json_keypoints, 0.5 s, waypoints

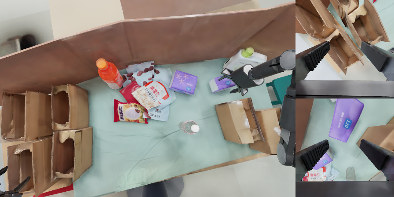R 567 -508 147, 0 1 -100, -90 -43 -1, 75. L 455 411 303, 27 -3 -96, -69 -71 -16, 75. Camera 526 -94 868, 11 -4 -99, -27 -96 0
{"right": {"points": [566.7, -510.1, 267.1, 609.7, -488.2, 147.5, 524.0, -528.8, 146.8]}, "left": {"points": [422.9, 415.4, 418.6, 422.1, 377.8, 295.2, 487.4, 444.7, 310.8]}}

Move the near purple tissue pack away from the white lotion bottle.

{"right": {"points": [588.4, -551.8, 240.8, 636.3, -548.1, 121.1, 541.9, -556.4, 120.5]}}
